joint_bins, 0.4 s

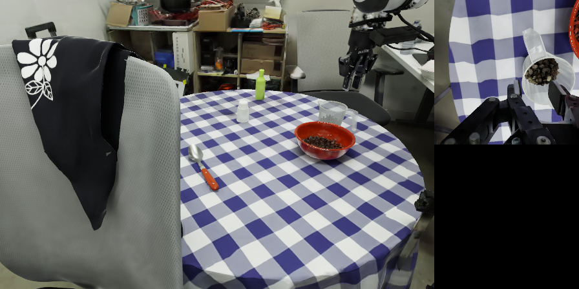R joints -60 42 8 -105 -9 148 -8, 391 -504 154, 1 1 -100, 62 79 2, 36. Camera 386 416 462, 38 -76 -53, -90 -44 -1

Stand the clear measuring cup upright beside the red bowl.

123 135 131 135 133 125 124 107
